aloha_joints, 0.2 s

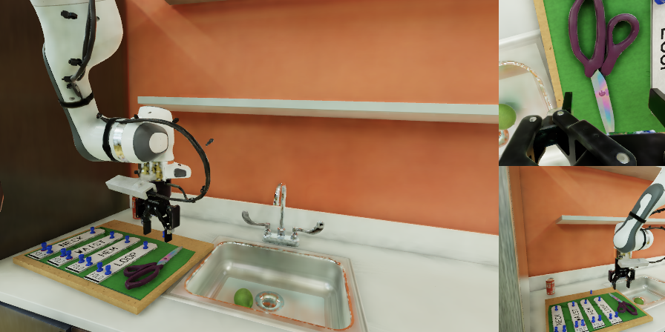R joints -16 3 21 -146 -2 150 16, 457 45 222, 1 0 -100, 19 98 0, 73. Camera -78 -368 532, 95 28 -16, 29 -96 5
[-0.285, 0.051, 0.373, -2.548, -0.043, 2.612, 0.280, 0.88]

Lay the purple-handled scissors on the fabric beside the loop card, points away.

[-0.276, -0.143, 0.379, -2.584, 0.083, 2.458, 0.189, 1.00]
